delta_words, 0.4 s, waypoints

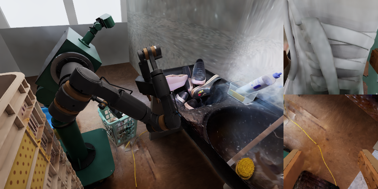R 69 467 626, 26 96 12, 81 -15 -57, 43. L -213 1020 1024, 41 91 4, 63 -25 -73, 65. Camera 499, 0 57 83, 100 0 0

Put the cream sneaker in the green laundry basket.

R right 0 open 1 L tipaway 0 open 7
